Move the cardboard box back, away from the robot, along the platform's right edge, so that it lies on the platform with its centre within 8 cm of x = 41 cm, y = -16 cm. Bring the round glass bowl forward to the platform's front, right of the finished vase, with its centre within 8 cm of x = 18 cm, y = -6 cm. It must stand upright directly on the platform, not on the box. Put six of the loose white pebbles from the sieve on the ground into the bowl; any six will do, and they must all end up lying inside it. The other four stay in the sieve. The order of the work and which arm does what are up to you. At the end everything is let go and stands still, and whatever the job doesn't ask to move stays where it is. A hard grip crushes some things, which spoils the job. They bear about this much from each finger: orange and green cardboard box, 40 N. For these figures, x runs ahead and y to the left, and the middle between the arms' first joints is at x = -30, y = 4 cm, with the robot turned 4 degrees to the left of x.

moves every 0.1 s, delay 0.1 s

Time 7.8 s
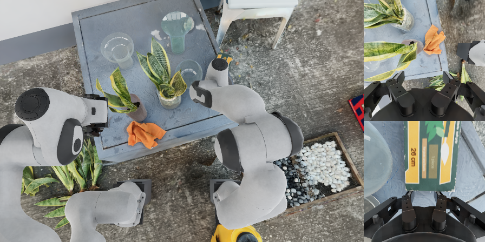C575 R533761357497600501594503465046e547625267 L422671298497598520502520402085e423624166

R497497499
R497496498
R497496498
R497496497
R498497497
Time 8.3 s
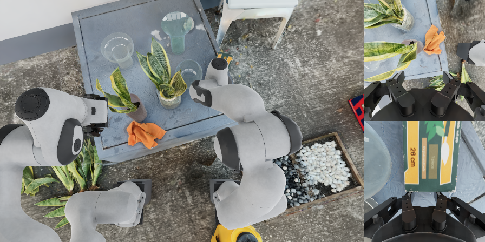C575 R533762358498600501594502465046e547626268 L422671298497598520502520402085e423624166

R499497497
R500497497
R500497497
R500498497
R501498496
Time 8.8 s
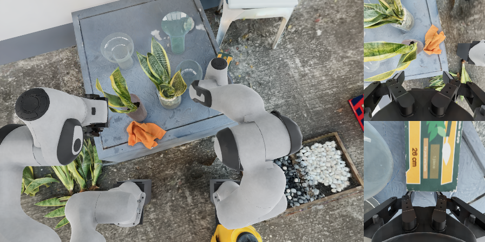C575 R533761358498600501594503465046e547625267 L422671298497598520502520402085e423624166

R501499496
R501500496
R500501497
hold
hold
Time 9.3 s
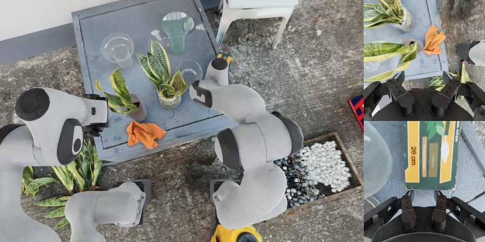C575 R533761357497600501594503465046e547625266 L422671298497598520502520402085e423624166

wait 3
R498490496
R496480491
R495459488500502503500
R494440485500504507500
R491425496500506512500
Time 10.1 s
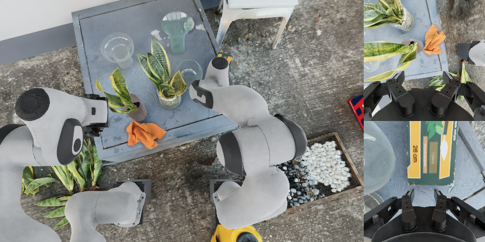C575 R532755356496600501593504464046e549622263 L422671298497598520502520402085e423624166

R489417506500509517500
R481425526499510521500
R474437544499509522500
R465457565499508522500
R458474580499507522500
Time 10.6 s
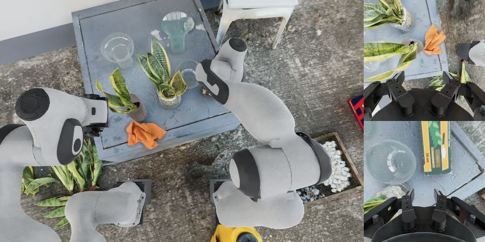C575 R527723362474597503584524451046e554616254 L422671298497598520502520402085e423624166

R453490589499507521500
R450500593499507521500
R451514583499507520500
R452522571499507519500
R459526550498506516500
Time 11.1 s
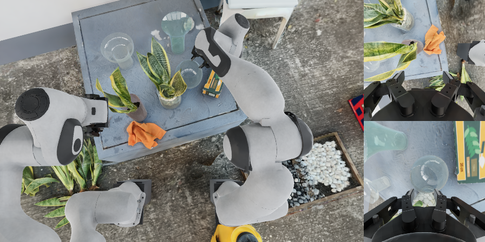C575 R511719388453588507571542444046e553626269 L422671298497598520502520402085e423624166

R466526535499504513500
R475519524500503510500
R482513518501503508500
R488506515501502506500
R491503514502502505500
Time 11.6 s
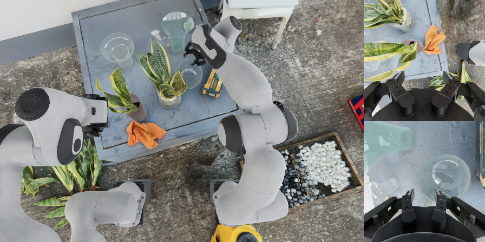C575 R503726394446584506565547440046e552635278 L422671298497598520502520402085e423624166

R493502513502502504500
R493503512502501504500
R493504512502501504500
R493504512502501504500
R495505511502501503500
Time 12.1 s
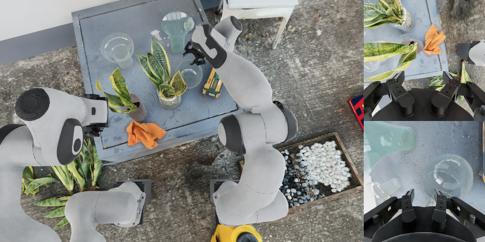C575 R502725395444582507563548439046e552635279 L422671298497598520502520402085e423624166

R497505508
R498503505
R499501502
hold
R500498499
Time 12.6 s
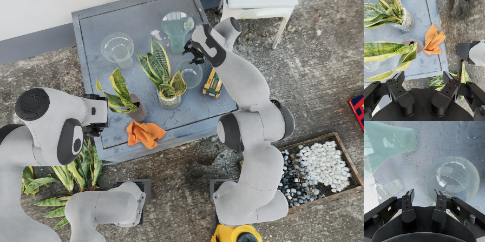C575 R501727397442581508562550440046e551637280 L422671298497598520502520402085e423624166

R500498498
R500499498
R500499498
R500499498
R500499498
R500499498
R500499498
R501499498
R501499498
R501499498
R501499498
R501500498
R501500497
R501501497
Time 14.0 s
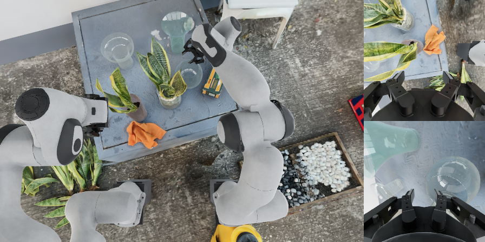C575 R501726398442581509562551440046e551637280 L422671298497598520502520402085e423624166

R501501498
hold
hold
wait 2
R496508500500500500492
R492517499500500500492
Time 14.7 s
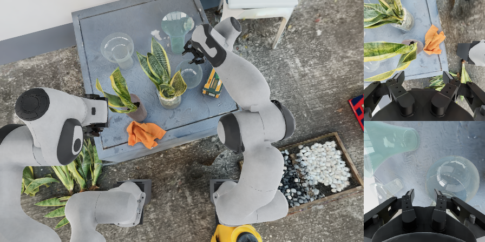C575 R501727397442581508562550440045e551637280 L422671298497598520502520402085e423624166

R486525500500500500493
R482529501
R481529504
R484524506
R487519507
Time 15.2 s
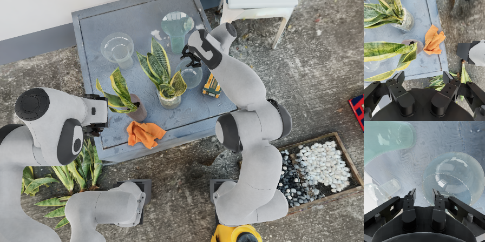C575 R498734395443582508562549439038e550638281 L422671298497598520502520402085e423624166

R489515508
R489513509
R489512509
R489512510
R489512510
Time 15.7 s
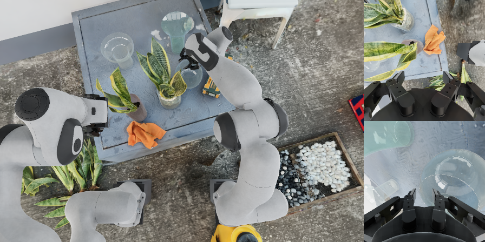C575 R495738395443582507563549439038e549640282 L422671298497598520502520402085e423624166

R488513511
R490510511
R491508511
R492505511
R493504511
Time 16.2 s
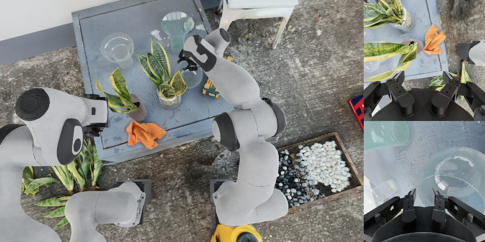C575 R494741394443582507563549439038e548642283 L422671298497598520502520402085e423624166

R493504511
R493504511
R494504510
R496504508
R498502505
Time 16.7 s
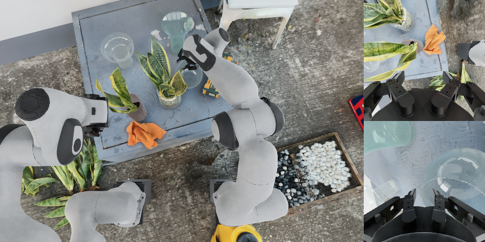C575 R493741396443581508562550440038e548643284 L422671298497598520502520402085e423624166

R499500502
hold
R501498498
R501498498
R501498497
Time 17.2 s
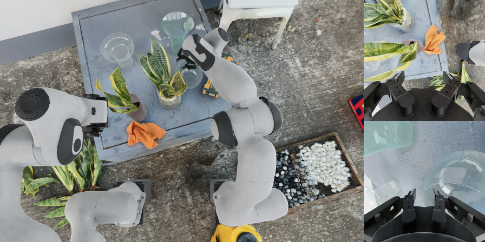C575 R492742398442581509562551440038e548645285 L422671298497598520502520402085e423624166

R501498497
R501498497
R501498497
R501498497
R501498497
R501499497
R501500497
R501500497
R501501497
R501500498
hold
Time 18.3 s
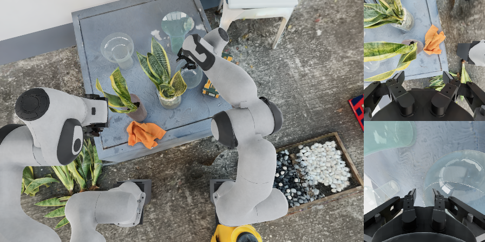C575 R492741397442581508562550440038e548644285 L422671298497598520502520402085e423624166

hold
hold
hold
R501500500500500499462
R501500500500500499462
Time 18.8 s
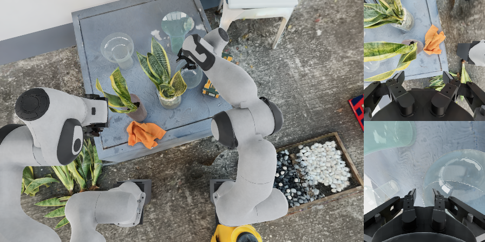C575 R492741397442581508562550440037e548644285 L422671298497598520502520402085e423624166

R501501500500500499464
R501501500500500499480
R501502499499500499494
R500503499
R500502499
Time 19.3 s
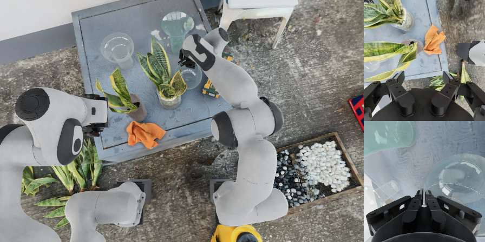C575 R492741397442581509562551440005e548644285 L422671298497598520502520402085e423624166

R500502499
R500502499
R500502499
R500502499
R500502499
R500502500
R501502501
R501502501
R501501501
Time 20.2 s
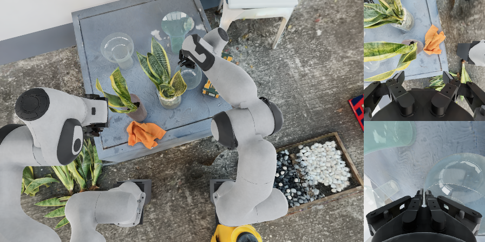C575 R492741397443582508562550440005e548644285 L422671298497598520502520402085e423624166

R501501501
R501502501
R501502502
R501502502
R501502502
R501502502
R500502502
R501501501
R501501501
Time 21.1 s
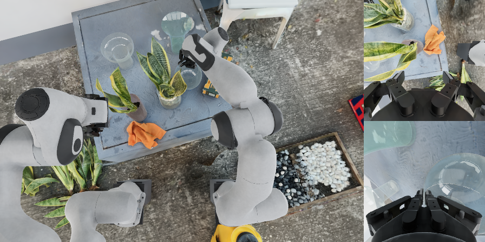C575 R492741397443582508562549439005e548644285 L422671298497598520502520402085e423624166

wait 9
R502489502
R502477503
R504457504
R502436506
R506425501501501503496
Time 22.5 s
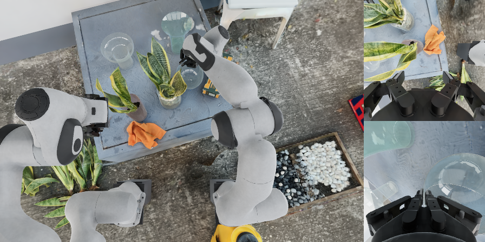C575 R495738398445583507564547439005e548643284 L422671298497598520502520402085e423624166

R510422494502502503496
R520436483502504503496
R528453473501506502496
R528467466500507502496
R529474462500508503496
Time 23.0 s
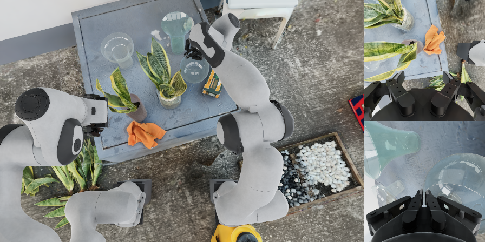C575 R504723397445583509561547437005e552635278 L422671298497598520502520402085e423624166

R529475461502509503496
R526474463503509504496
R523473458504510504496
R520474454504510504496
R517475453504509504496
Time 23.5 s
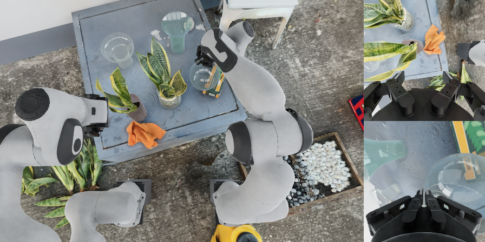C575 R516722387447584513555545430005e555626269 L422671298497598520502520402085e423624166

R510478448505510504496
R504481446505511504496
R500483446505512504496
R494485444505512503496
R490487443505512503496
